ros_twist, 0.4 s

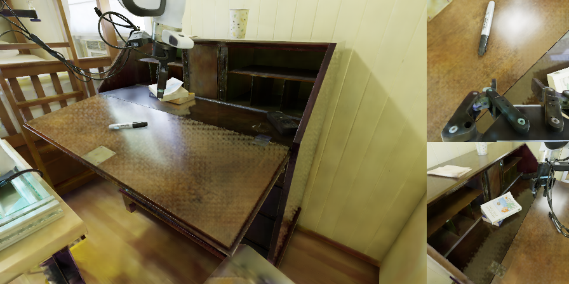R 483 -119 90, -7 24 -97, 67 73 13, 64. Camera -9 -693 285, 72 50 -47, 57 -82 1

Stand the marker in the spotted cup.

twist: {linear: {x: -0.126, y: -0.008, z: -0.052}, angular: {x: 0.18, y: 0.17, z: -0.31}}
gripper: {position: 0.064}
